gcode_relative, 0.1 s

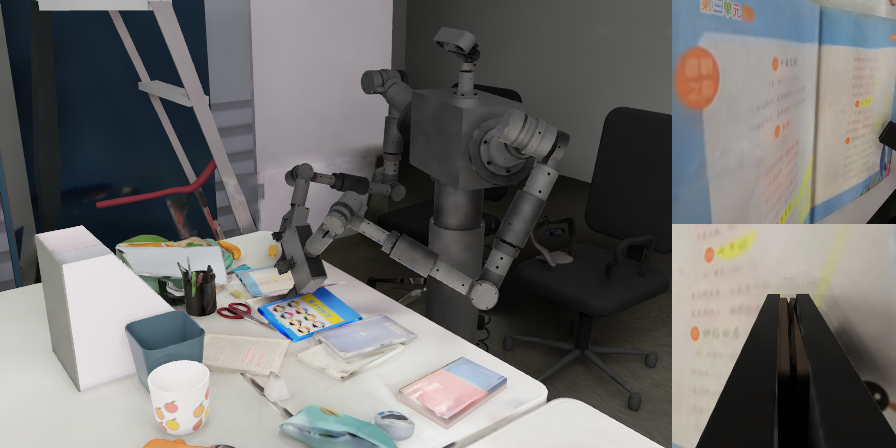R 429 -150 34, 39 51 -76, 5 -84 -54, 0. L 495 92 98, 22 -66 -72, 6 -72 69, 78. Camera 934 1675 846, -32 -88 -34, -94 34 0

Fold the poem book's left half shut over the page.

T2 G91 G1 X0.6 Y-2.9 Z4.8 A0.2 B0.1 C-0.1 S78.0
